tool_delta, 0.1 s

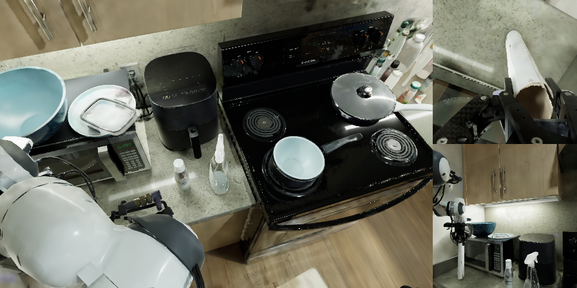R -507 746 293, -6 100 4, -76 -2 -65, 40. Camera 1007, 0 84 54, 100 0 0

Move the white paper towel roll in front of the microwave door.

R500506499501501500500
